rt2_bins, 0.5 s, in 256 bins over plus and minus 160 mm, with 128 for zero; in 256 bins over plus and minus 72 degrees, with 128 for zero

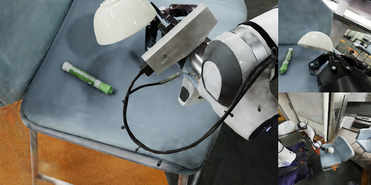R 594 -118 111, 57 -79 -23, -70 -61 37, 8. Camera 580 433 823, 3 -45 -89, -100 -8 0

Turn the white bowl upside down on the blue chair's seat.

0 128 128 128 128 128 128 255
